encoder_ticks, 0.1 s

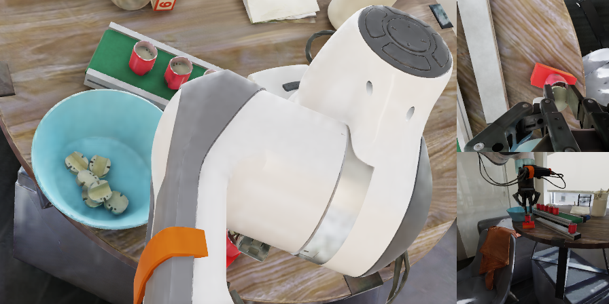R joints -8 2 -19 -109 -3 110 -83, 498 -263 88, -5 -6 -100, -86 52 1, 23. Camera 298 0 711, 40 -34 -85, -14 -94 31
1960,2065,1833,810,2014,3295,1100,23

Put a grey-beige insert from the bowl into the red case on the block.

1960,2058,1833,797,2011,3303,1090,0
